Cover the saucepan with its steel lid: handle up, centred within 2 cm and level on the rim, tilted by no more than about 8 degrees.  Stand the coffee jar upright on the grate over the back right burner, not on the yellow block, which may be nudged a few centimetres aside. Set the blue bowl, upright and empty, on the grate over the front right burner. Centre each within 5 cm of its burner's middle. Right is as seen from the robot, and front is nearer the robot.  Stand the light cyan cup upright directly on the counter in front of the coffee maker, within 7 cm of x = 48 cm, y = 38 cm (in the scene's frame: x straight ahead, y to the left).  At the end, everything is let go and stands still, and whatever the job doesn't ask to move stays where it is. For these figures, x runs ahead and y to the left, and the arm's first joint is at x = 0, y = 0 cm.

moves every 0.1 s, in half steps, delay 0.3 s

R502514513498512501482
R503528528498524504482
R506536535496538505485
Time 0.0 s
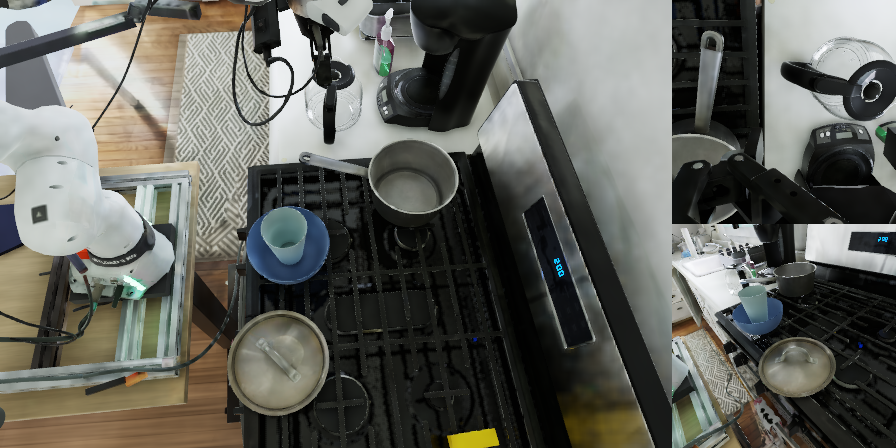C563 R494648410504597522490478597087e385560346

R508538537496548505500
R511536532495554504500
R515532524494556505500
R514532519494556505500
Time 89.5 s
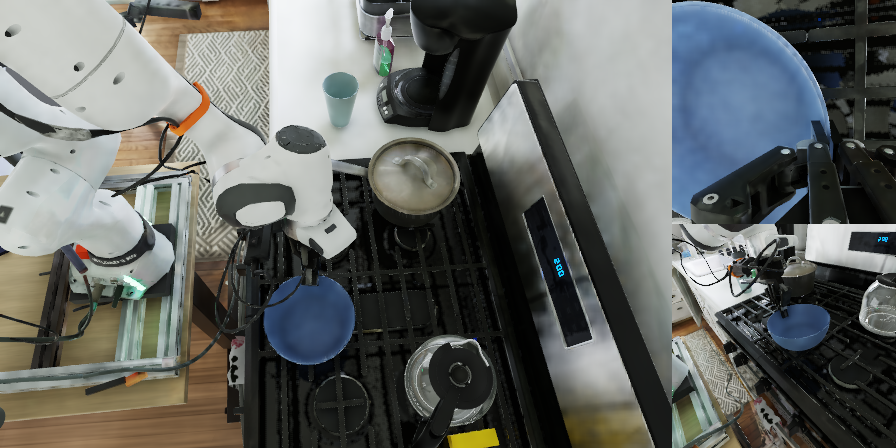C563 R489704322502597475502525597005e404561344

R496496505
hold
hold
R497502500
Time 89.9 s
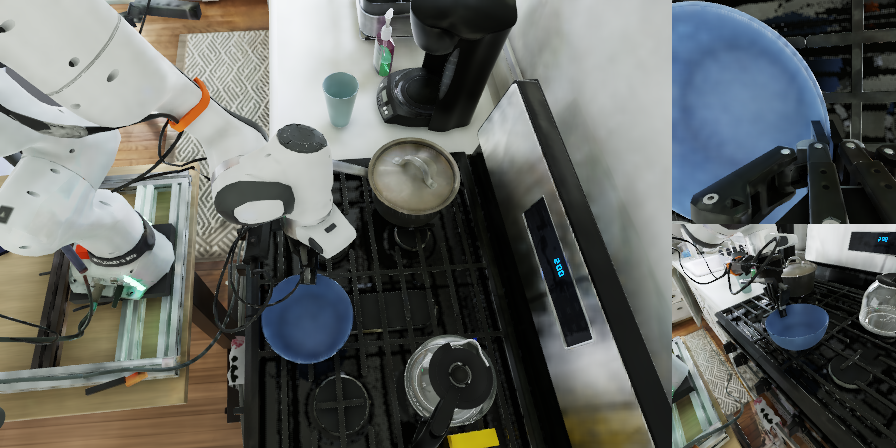C563 R488703323500597476501524597005e403560344

R497504500
hold
hold
hold
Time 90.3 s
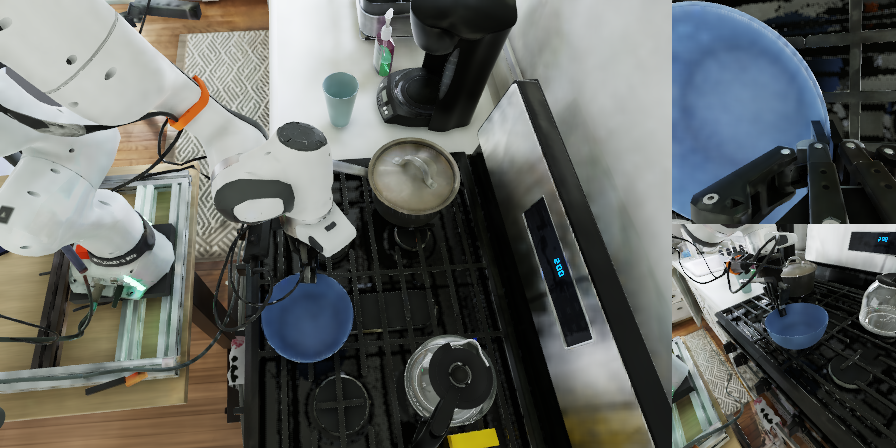C563 R488703323500597476501524597005e402560344

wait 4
R509500486
R514500472
R524500452
R535498434
R544500422
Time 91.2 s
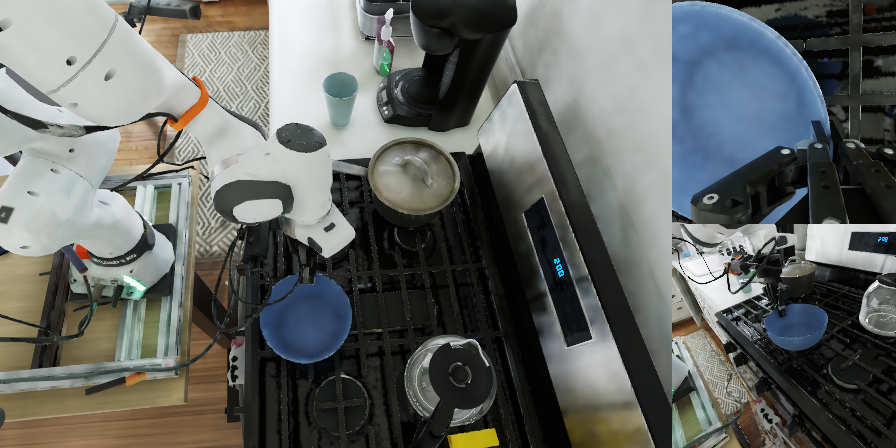C563 R488703322499597476501524597005e402560344

R551502415
R551506412502498499495
R554508412
R554510412
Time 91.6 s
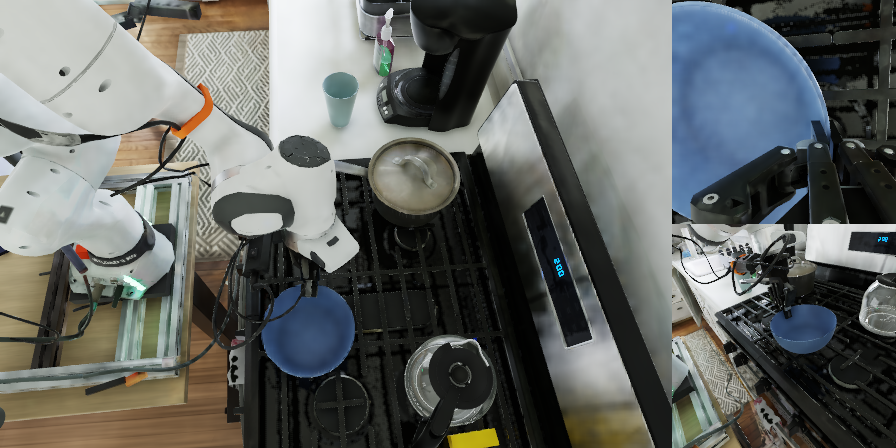C563 R490701315499597476502524597005e403560342

R555510414502498499495
R555510417504498499495
R553510423
R546512438
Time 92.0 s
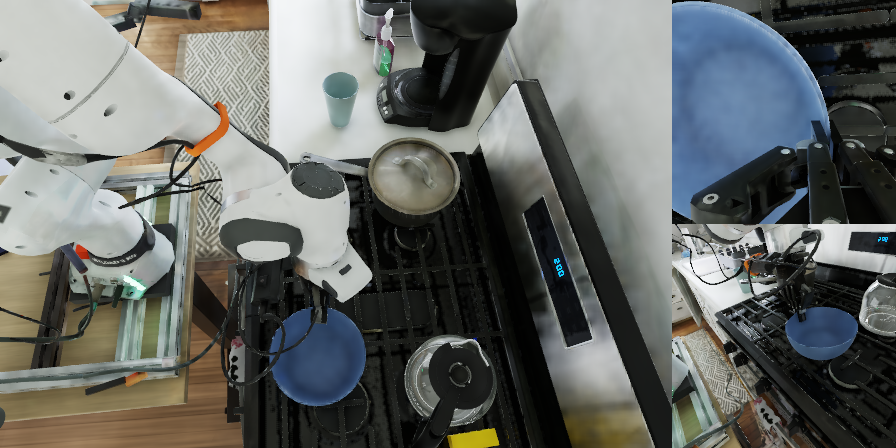C563 R494701304499597477501523597005e408561339

R542516446
R536518455
R534518459
R531516462
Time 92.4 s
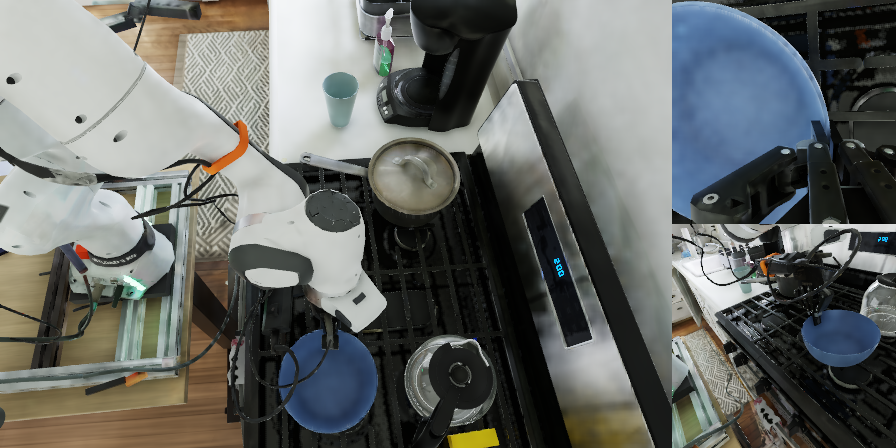C563 R499701294499598478501522598005e413563336

R531516464
R526514471
R525518476
R523522480
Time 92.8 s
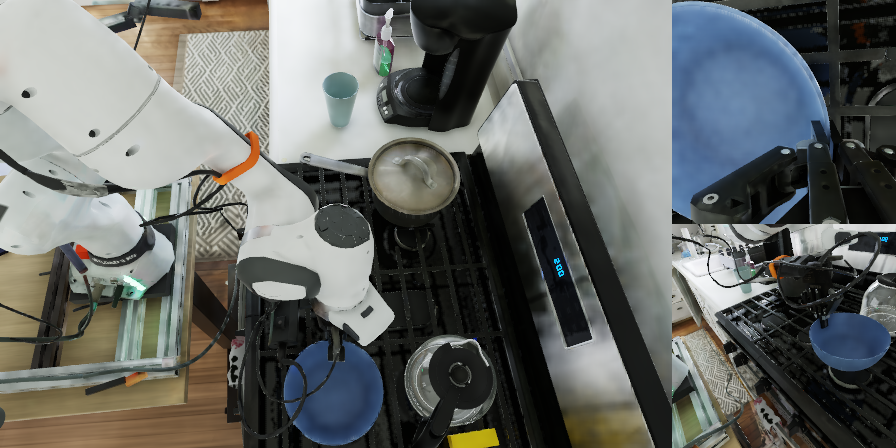C563 R501702290498598478501522598005e417564334

R521524482
R520524483
R520518483
R520514483
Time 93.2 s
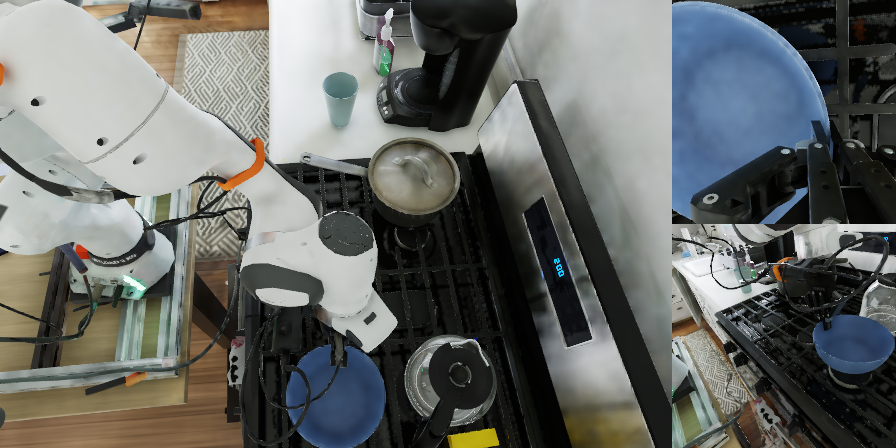C563 R502704289498598479501521598005e419565333

R520510483
R518508484
R518508484
R518508484
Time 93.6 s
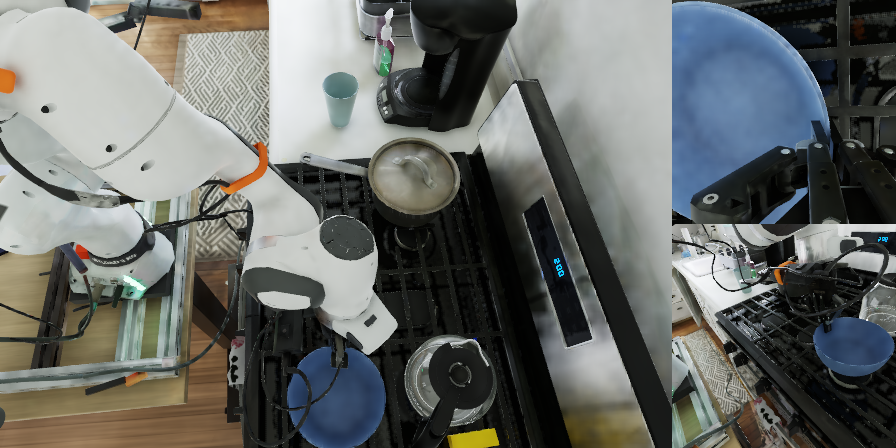C563 R502705289498598479501521598005e420565333

R515508486
R510506490
R506504495
hold
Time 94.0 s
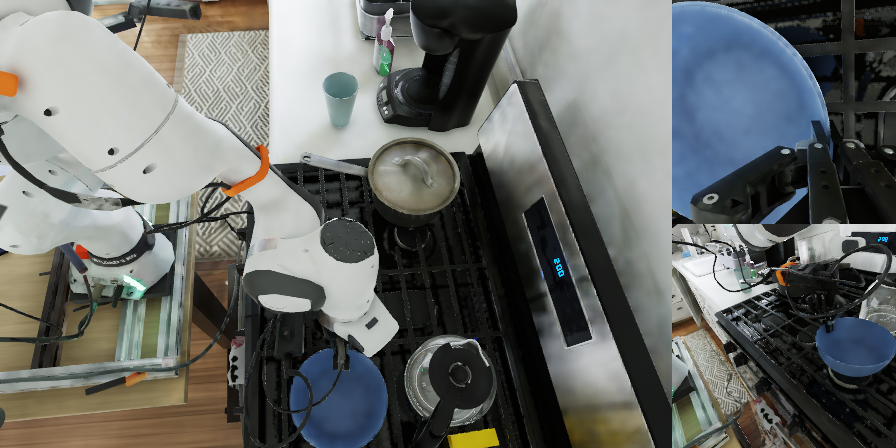C563 R503706288499598479501521598005e421566332

R502498503
R500496503
R497496502
R497498500
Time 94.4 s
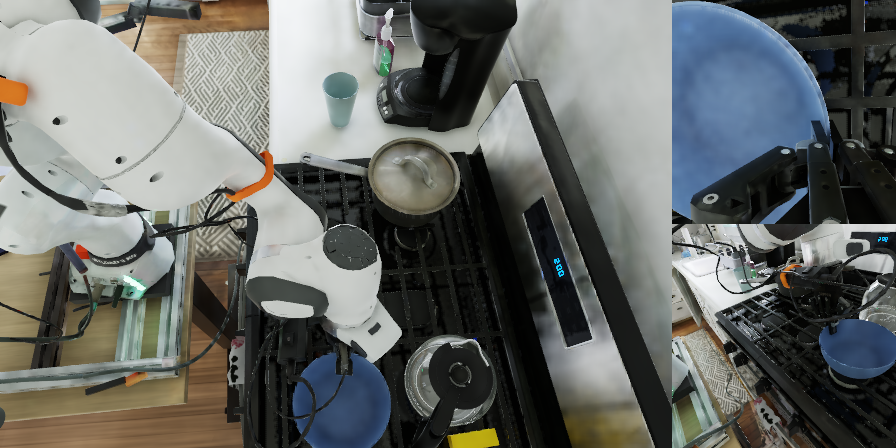C563 R504707286500598479501521598005e422566331

R496498498
R496496498
R497498500
R496498501
R496498501
R497498502
R497498502502502499540
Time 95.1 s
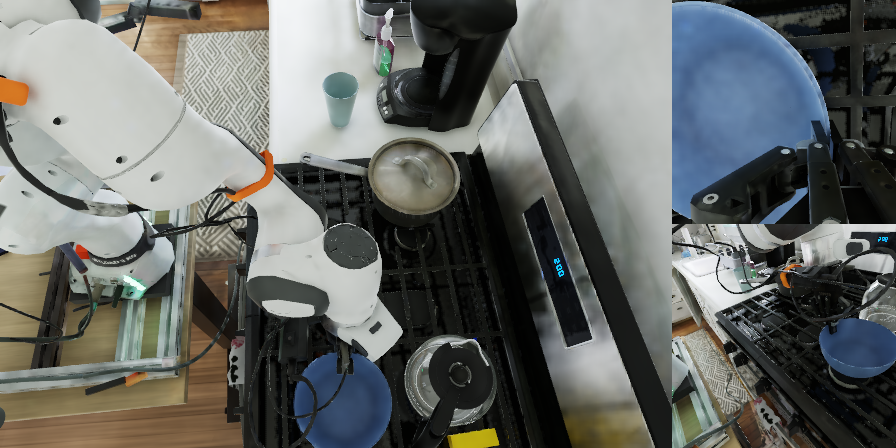C563 R504707286500598479500521598005e422566331

R497498502502502499540
R497498502502502499538
R497498502502502499529
R495500504503502500519
